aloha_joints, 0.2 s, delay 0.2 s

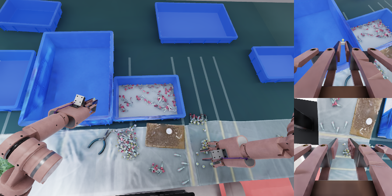R joints -37 75 72 -84 50 114 -51, 429 -172 126, 4 23 -97, 99 8 6, 25. L joints -130 -86 109 -93 -13 85 -19, 654 273 174, 62 -23 -75, -36 -93 -1, 10. Camera 388 105 755, 43 -8 -90, -6 -100 6
[-2.275, -1.505, 1.904, -1.621, -0.220, 1.478, -0.329, 0.13, -0.638, 1.304, 1.262, -1.461, 0.872, 1.995, -0.883, 0.31]

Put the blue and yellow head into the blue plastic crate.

[-2.359, -1.562, 1.907, -1.134, -0.087, 1.174, -0.480, 0.00, -0.701, 1.247, 1.183, -1.544, 0.794, 2.121, -0.874, 0.32]
